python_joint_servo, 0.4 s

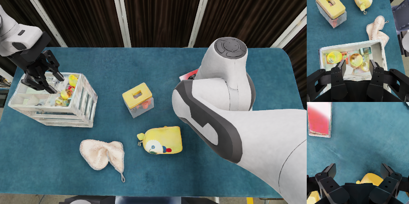R joints 5 -5 4 -146 1 140 19, 444 -179 167, 0 0 -100, -83 -56 0, 85. L joints 13 -1 2 -121 -14 100 70, 445 312 267, -27 -31 -91, -96 14 24, 46. Camera 180 -31 841, 35 2 -94, 5 -100 -1
right.servo_j([0.081, -0.096, 0.078, -2.541, 0.016, 2.445, 0.338])
right.gripper.move(0.085)
left.servo_j([0.223, -0.010, 0.036, -2.118, -0.236, 1.743, 1.228])
left.gripper.move(0.046)

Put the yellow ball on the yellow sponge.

left.servo_j([0.216, -0.006, 0.026, -2.190, -0.248, 1.821, 1.233])
